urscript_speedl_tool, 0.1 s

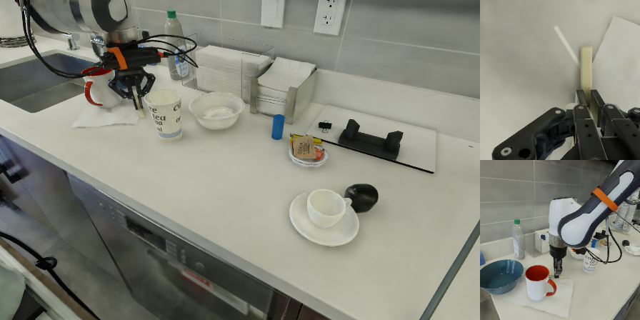R -309 378 728, 0 100 -1, -90 0 -44, 11. Camera 398, 0 63 77, 100 0 0

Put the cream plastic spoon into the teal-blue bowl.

speedl(in_tool([-0.003, 0.004, -0.086, 0.00, 0.00, 0.00]), a=5)
rq_move(255)
